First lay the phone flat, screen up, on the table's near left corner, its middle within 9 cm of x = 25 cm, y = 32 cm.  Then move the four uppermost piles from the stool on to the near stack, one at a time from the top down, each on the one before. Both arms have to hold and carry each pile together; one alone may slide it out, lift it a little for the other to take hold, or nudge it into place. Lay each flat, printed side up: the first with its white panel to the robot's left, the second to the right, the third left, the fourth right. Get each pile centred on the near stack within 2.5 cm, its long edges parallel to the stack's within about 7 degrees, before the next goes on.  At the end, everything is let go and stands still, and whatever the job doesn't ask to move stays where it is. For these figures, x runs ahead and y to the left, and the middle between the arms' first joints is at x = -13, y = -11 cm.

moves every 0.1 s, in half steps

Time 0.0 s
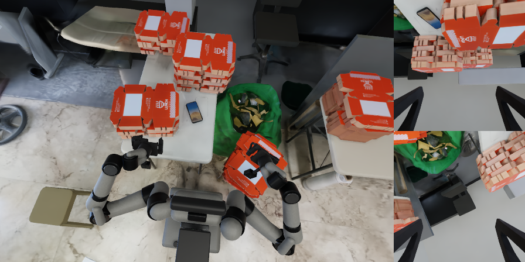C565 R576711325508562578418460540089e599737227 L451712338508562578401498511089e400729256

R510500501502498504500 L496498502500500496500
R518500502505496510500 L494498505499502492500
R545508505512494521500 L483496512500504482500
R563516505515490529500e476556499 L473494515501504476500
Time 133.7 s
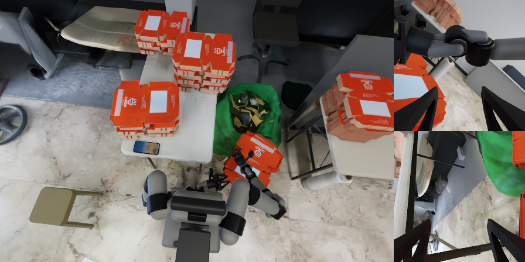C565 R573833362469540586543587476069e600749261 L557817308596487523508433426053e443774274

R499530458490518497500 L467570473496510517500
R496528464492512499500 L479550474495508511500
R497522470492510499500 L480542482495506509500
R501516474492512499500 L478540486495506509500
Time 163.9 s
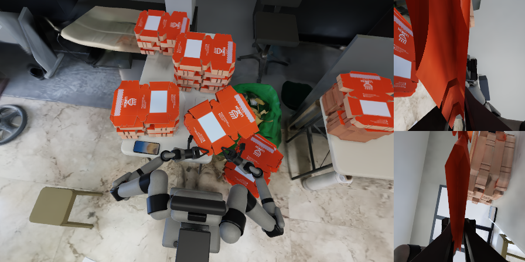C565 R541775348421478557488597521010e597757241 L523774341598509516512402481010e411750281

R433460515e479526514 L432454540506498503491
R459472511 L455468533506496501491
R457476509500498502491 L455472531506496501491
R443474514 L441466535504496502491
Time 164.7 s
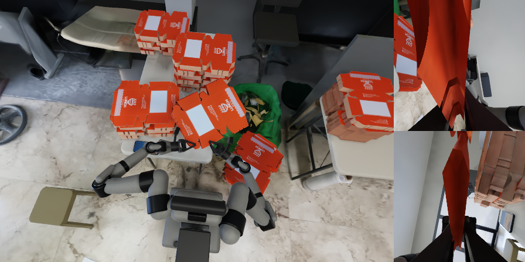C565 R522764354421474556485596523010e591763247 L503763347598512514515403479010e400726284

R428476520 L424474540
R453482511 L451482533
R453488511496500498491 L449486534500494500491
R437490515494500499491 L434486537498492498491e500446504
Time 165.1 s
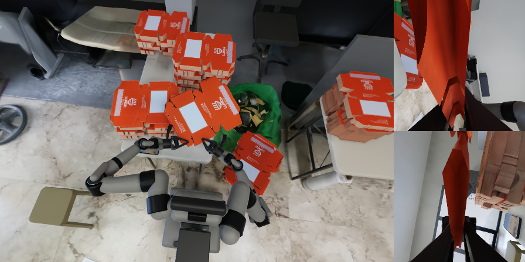C565 R509762357421476557486597521010e586767252 L491760351598511514514403481010e398714284

R424484520494500499491 L422482541500492498491e500438504
R451486513 L450484536502492500491
R451488511 L449486534502492500491
R435488513496498498491 L433486535500490498491
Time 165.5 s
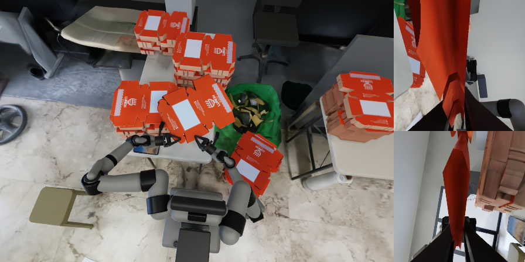C565 R500760360422477558486597520010e580770257 L482758355598511515514402483010e398706284

R421484515494498499491 L420484537498490498491
R451484509 L447482532502492500491
R451482509 L449480532504492500491
R435480511496500500491 L433478535502490498491
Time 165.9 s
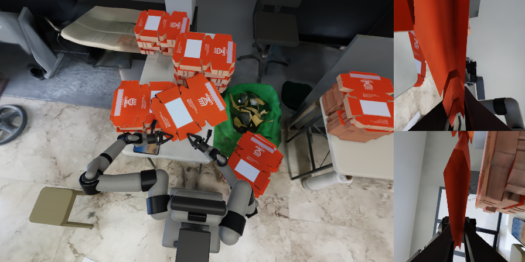C565 R487758363421479558487598517010e573773263 L469756358598511518513402487010e398701284

R421476513 L420476537502488500491
R449480508 L447478530504490500491
R449478508498498500491 L447478530504490500491
R435476509496500500491e468498538 L433476533504488500491
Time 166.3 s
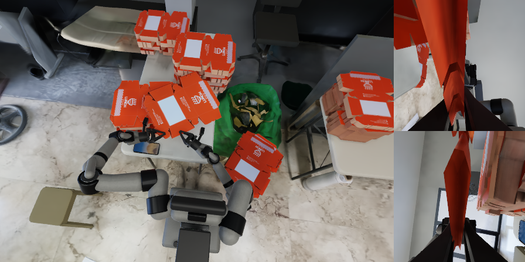C565 R476756366422480560487598515010e565775268 L458754361597510522513401489010e399697284

R423472512496500500491e461496545 L422472537504486500491
R451476507 L449476528504490500491
R449474508498498500491 L449476530504490500491e500502498
R433474509496500500491 L433474533504488498491e500506498
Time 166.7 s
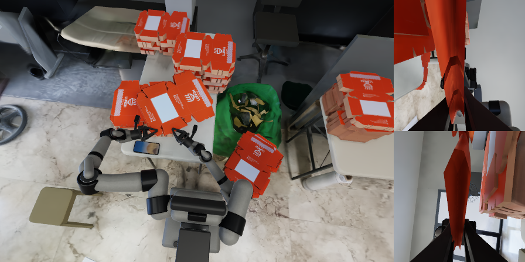C565 R468753368422481560486598513010e560775274 L449751364596510525513401490010e399696284

R421470513 L422470537506484497491
R448474506e476488535 L449476528506488499491
R446476504498500498491e478484537 L446480524504488498491
R432480505496500498491 L433482527504484496491
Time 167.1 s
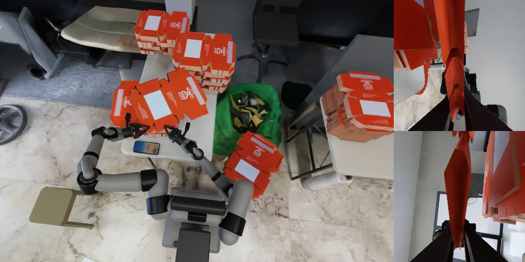C565 R455750372423483562487598512010e552773282 L436747368594509533513401491010e399696284

R418478507496500496491 L421482529504480496491
R446480502 L448484522504486498491
R446480500498500498491 L446486520504486496491
R430486500496502496491e460478535 L432490520503482494491
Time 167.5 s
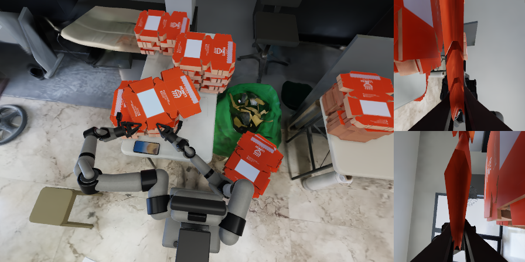C565 R446748373424484563488599511010e545771286 L427746371591508540512401493010e399697284

R419488499493502495491e454474537 L422494519501480494491
R445486498 L447492516504486496491
R453488497 L457492513504488496491
R453490493498500496491 L457496511504488496491
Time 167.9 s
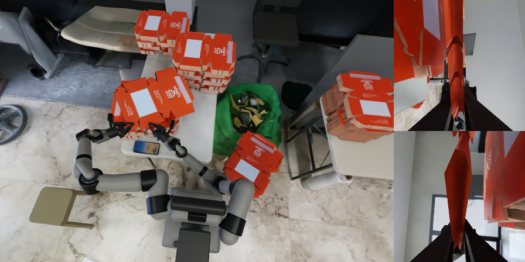C565 R434748374425488565491599508010e538767291 L414746372587506549509401495010e398700284

R455490493 L457496511504488496491
R463488494498500498491e482480522 L467494510504490496491
R467488494e488480523 L471494509504490498491
R471488493498500498491 L475494509504492498491
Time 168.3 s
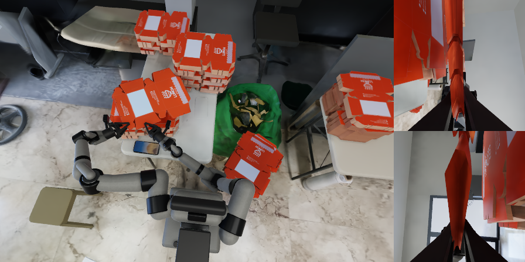C565 R429749374425490566492599506010e535765294 L409747373585505553508400497010e398702285

R479486492 L483492508504494498491
R481488492 L485494508504494498491
R477490492 L483494508504494498491
R475490493e492482519 L479496506504494498491
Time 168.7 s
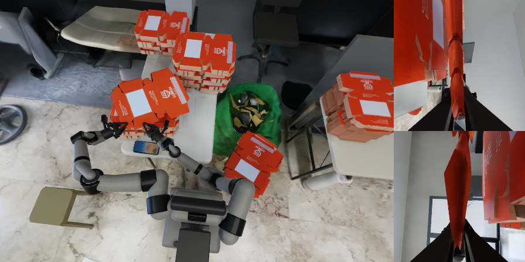C565 R426749374426491566492600505010e533764295 L406747373583505555508400497010e398703285

R477490492e494480521 L481496508504494498491
R481488492500498498491 L485494508504494498491
R485488492 L489494507504496498491
R487488491 L492492505
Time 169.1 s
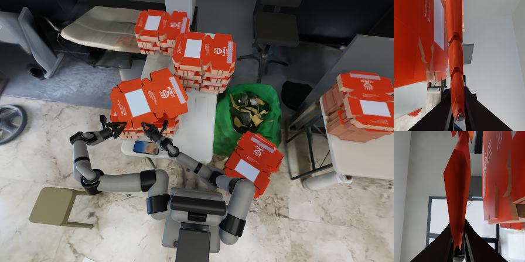C565 R425749375426491566493600505010e533762297 L405747373583504556507400497010e398705285

R489488491 L492494505e504492504
R489490491 L492494505
R491488493 L495486511506498501491
R491484495 L497486508506498501491
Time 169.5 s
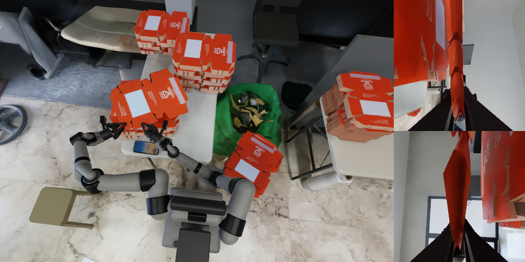C565 R425749374425492566493600505010e533762297 L405747373582504557506400498010e398704285

R491484495 L495488509506498499491
R491484495 L495488509
R491484495 L495488509
R491484493 L495488507
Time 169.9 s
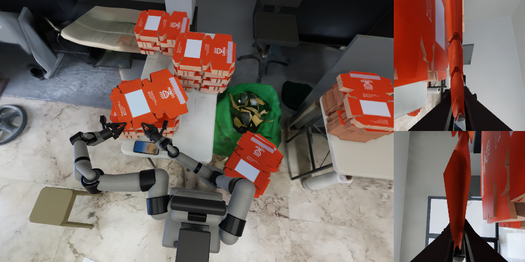C565 R425749374426492566493600505010e533762297 L405747373582504556506400498010e398704285

R491486493 L495488507
R491488493500498500521 L495482507510496497491
R491492493500498500521 L495474507515496492491
R509498475502498502538 L497474506513498493491
R531516456502498502523 L501476508509500493490
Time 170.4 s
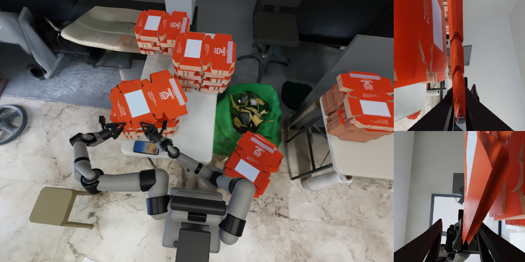C565 R425745371424487564490599509046e535762296 L404747373582502557506400495011e398704285

R554532464500498500511e566518481 L501480508508500495490
R569548482e575512484 L501480508508498495490
R576550500495504492500 L501476510508498495490
R551546505495504492500 L503468512509498493490
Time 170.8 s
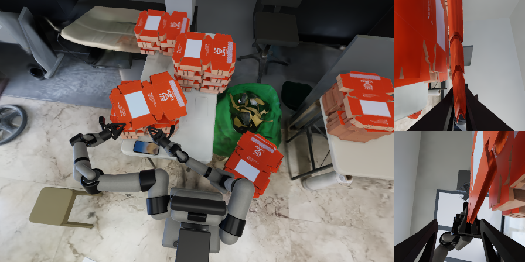C565 R437747365423483562488598513052e548765293 L403748373581502558506400495011e398704285

R551540521493504495500 L503470510510500495490
R561526528494502497500 L503478506508500495490
R577526538496504496500 L502488504
R553534524493502495500 L502496502
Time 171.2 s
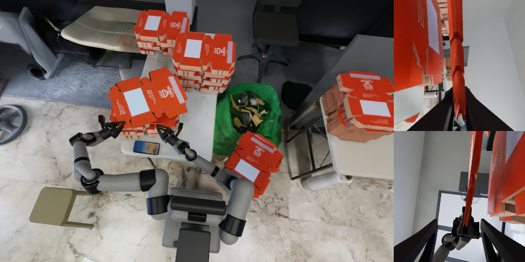C565 R448747370424480562486598514052e557765292 L404745374581498558504400492011e398704285

R551536523491502495500 L502496502
R562532529491502495500e546486499
R577534542493506493500e552482500
R551536529493504491500
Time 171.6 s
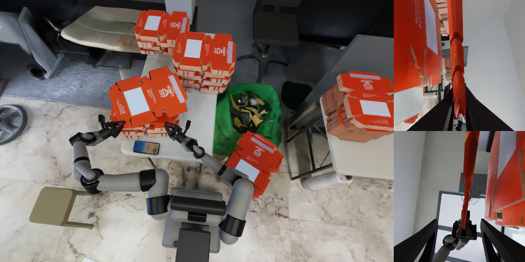C565 R459748374424480561486598515052e565762291 L404744374581498558503400491011e398704285

R549536527489504491500
R560538532489504491500
R579542542489506487500
R553542528489504489500
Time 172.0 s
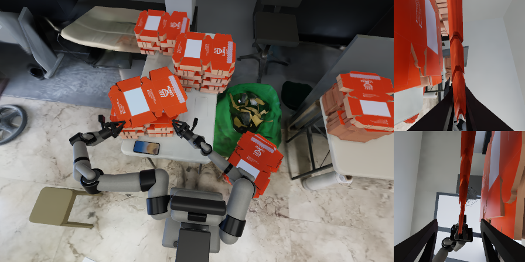C565 R469750379423483562489599513052e571760291 L404744374581498558503400491011e398704285

R551532527489504491500
R553526528489504491500
R562526535489508489500
R549530525489506491500
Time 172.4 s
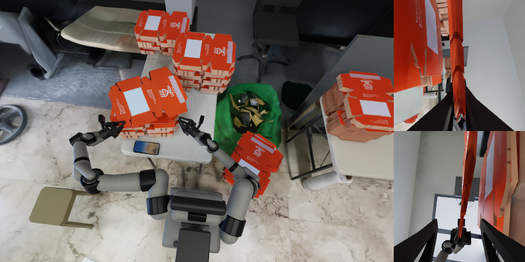C565 R478750383424485563490599512052e576757290 L404744374581498558503400491011e398704285

R538530520489504491500
R534530520489504491500
R532526519489506493500
R528530517489506493500
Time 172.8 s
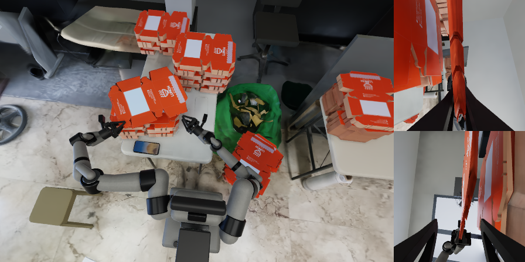C565 R483749385424486563491599511052e578756290 L404744374581498558503400492011e398704285

R526532515487506491500
R524530516487504491500
R524528516489504493500e499508494
R524528516491506493500e497510492
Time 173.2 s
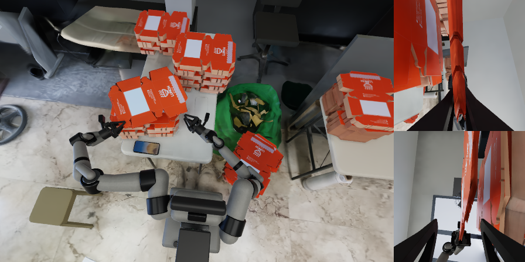C565 R485749386424487563492599510052e579755290 L404744374581498558503400492011e398704285

R521534512489506493500
R511532507489504493500
R511532509489504493500
R511530509489504493500
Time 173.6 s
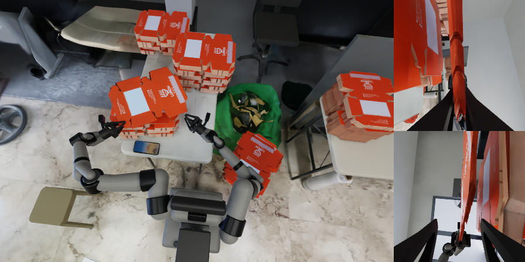C565 R486749387424488564492599510052e579756290 L404744374581498558503400492011e398704285

R511532509491504493500
R511530509491504493500
R511530509491504495500
R509522507494504497500
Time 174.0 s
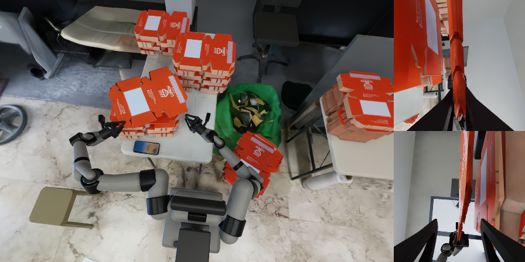C565 R487750387424490564494599508052e579756290 L404744374581498558503400492011e398704285

R504518504494502499500
R502510502
R502504502
R502504502
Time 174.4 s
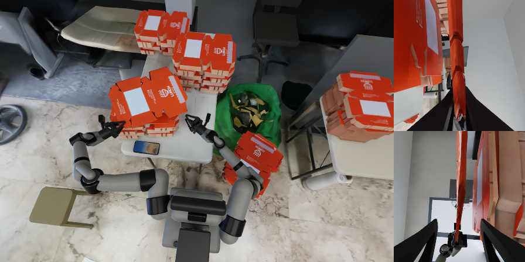C565 R487752387424492565494600506052e579756289 L404744374581498558503400492011e398704285

hold
hold
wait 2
R481496514502502500500
R467494526504502502500
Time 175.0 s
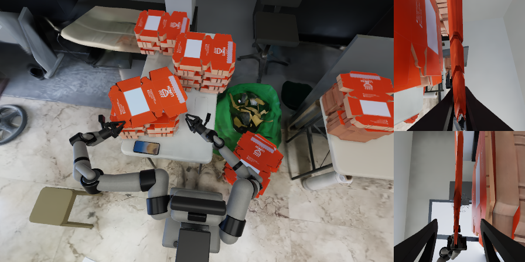C565 R487753389425492566494600505052e578756290 L404744374581498558503400492011e398704285

R466488518
R465484510504496502500
R469486513
R469488511
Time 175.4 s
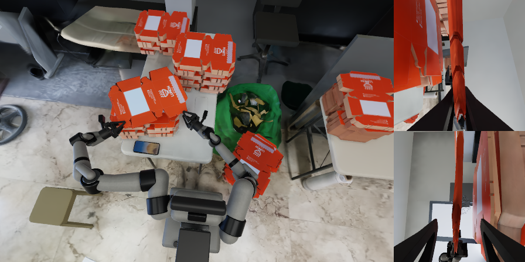C565 R482752394426492567493600505052e572756294 L404744374581498558503400492011e398704285

R471488507506498501500
R478492502e483504506
R482492500504496500480
R482492502502498500480
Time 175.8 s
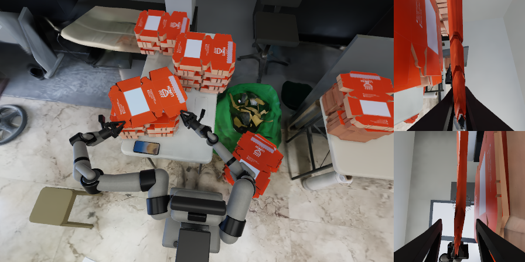C565 R479751395426490566493600506041e570757296 L404744374581498558503400492011e398704285

R485492508502498500491
R481490508
R483490508
R486490502504498500469
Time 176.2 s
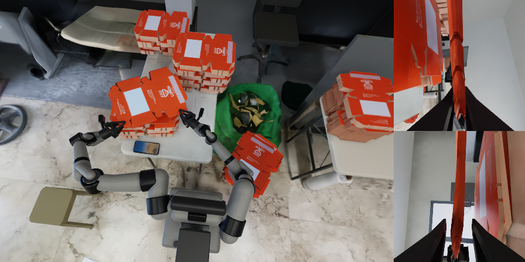C565 R477751397426491567493600505024e567756298 L404744374581498558503400492011e398704285

R492492497504498500469
R494492497504498500484
R494494497504498500491
R494494497504498500491
R494494497504498498491
R494494497
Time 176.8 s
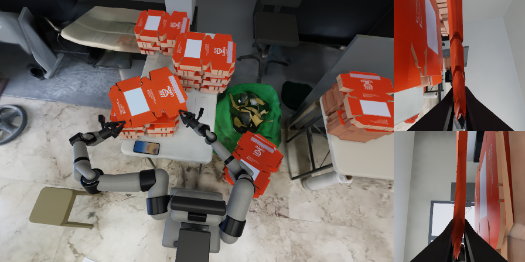C565 R477751398426491567493600506010e567756298 L404744374581498558503400491011e398704285

R496494498
R496496496
R496498496
R498498496
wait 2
R498504498
R498504484500496498491 L496504504498498500490
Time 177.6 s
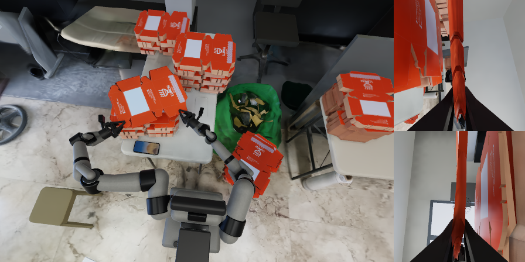C565 R477750398426490566493600507010e568756298 L404744374581498558504400491011e398704285

R499504470500494498491 L491506511498494500490
R496504444498488498490 L485512526496488500490
R492508422496484496490 L476514537496482500490
R491508439496486498491 L483506528500488498491
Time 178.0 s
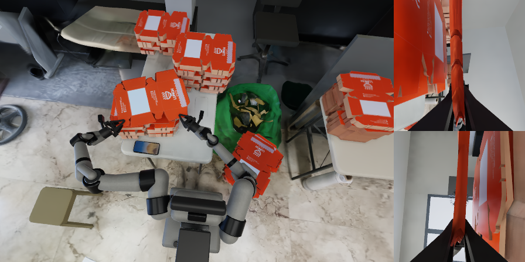C565 R477751389422493562497600508010e572756295 L402747378577500564504400495010e399708286

R491504451496488500491 L488506523500490500491
R489504451494488501490 L487508528498488500491
R487492459499490506490 L490510519498492502521
R492486479505494511490 L495516507500496502521
